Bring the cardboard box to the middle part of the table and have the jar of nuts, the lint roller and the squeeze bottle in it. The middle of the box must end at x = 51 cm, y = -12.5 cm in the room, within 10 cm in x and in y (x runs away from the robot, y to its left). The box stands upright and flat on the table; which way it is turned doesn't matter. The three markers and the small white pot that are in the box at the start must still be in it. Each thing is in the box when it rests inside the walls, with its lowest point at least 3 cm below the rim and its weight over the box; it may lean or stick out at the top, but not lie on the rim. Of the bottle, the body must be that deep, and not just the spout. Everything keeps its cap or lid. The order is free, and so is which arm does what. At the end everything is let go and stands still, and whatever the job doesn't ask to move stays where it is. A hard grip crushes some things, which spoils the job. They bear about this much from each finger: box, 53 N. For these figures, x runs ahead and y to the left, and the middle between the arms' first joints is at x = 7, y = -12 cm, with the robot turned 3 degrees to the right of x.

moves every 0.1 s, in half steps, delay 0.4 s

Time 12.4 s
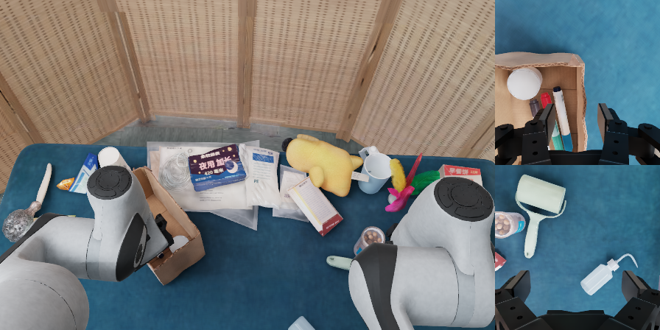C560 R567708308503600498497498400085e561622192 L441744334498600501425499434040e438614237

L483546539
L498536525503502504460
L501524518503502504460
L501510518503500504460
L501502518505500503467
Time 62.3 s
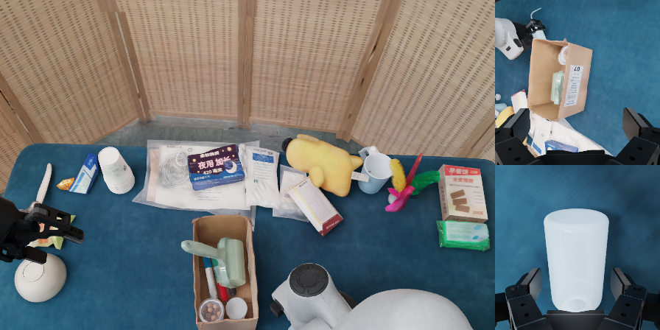C560 R540778290515597482575501566065e555617249 L422686313556583497419554478085e421623201

R502496498500500500460
R502496498500500500460
R502496498500500500460
R502496498500500500460
R502496498
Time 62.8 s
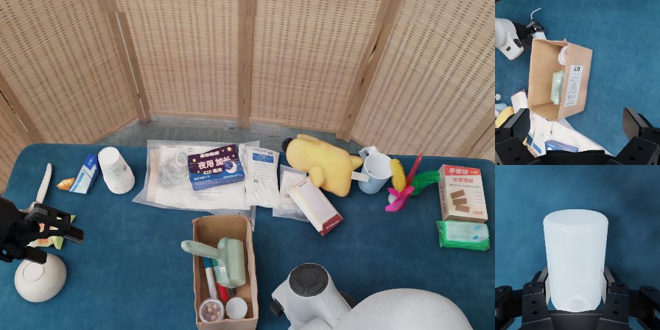C560 R540778290515597482575501566043e555617249 L422686313556583497419554478085e421623201

R502496498
hold
R502496498
R502454498
R502412498
R502372498501512496490
R503344495503520492490
R493332497506528489490
R481334497506534489490
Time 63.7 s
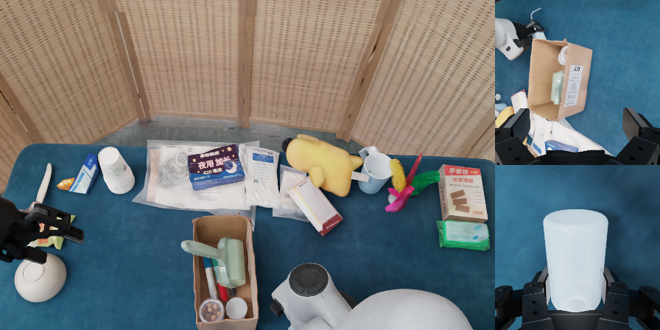C560 R540777290515597482575500566043e555617247 L422686313556583497419554478085e421623201

R458344504506538489490
R441356513506540489490
R424370521505540491490
R415378526503540492490
R433416514497528496490
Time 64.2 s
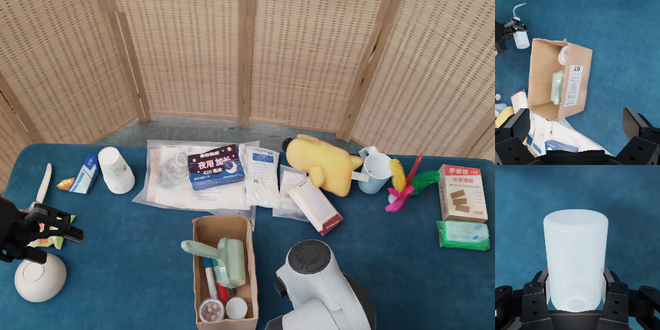C560 R541753294519597483584493554043e559614222 L422686313556583497419554478085e421623201

R454450501494518499490
R472480486490510501490
R483496478490506501490
R485498478490504503490
R483496480490502503490
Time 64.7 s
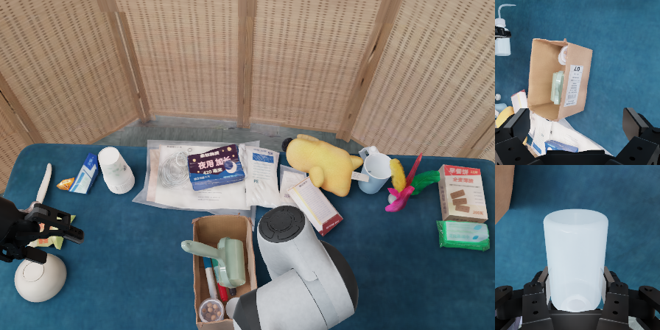C560 R531732301523596486593483534043e560615213 L422686313556583497419554478085e421623201

R484494484492502503490
R486494490
R491496495
hold
hold
